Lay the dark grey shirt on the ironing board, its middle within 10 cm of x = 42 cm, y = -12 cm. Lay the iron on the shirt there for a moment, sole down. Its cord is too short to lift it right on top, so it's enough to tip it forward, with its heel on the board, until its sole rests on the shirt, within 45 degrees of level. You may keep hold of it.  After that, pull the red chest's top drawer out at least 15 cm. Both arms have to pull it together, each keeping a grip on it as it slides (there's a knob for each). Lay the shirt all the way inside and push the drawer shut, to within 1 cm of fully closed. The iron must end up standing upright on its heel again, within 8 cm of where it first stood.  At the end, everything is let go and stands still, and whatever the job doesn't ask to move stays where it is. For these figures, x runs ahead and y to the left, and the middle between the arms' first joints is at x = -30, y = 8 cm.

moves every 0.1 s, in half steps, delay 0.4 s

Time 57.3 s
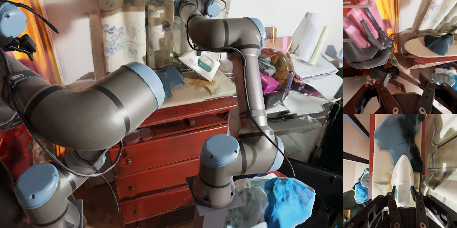C537 R534655603487599495467501594048 L371596462492588546597497522087

R490500498503500496514
R494498499500500500514
R496498499500500500514
R500498500500500500508
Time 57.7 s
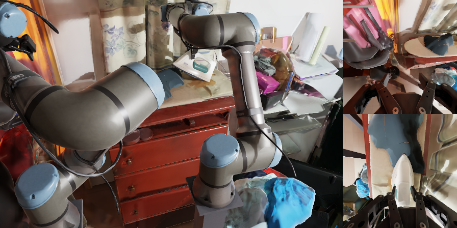C537 R526658601501600500467501594048 L371596462492588546597497522087

hold
hold
hold
hold
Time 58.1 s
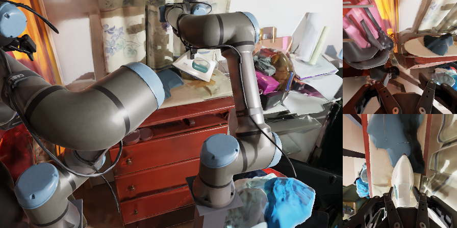C537 R526658601502600500467501594062 L371596462492588546597497522087

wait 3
R502504500
R506508501
R508514502
R509518504
R506514503
R504508501
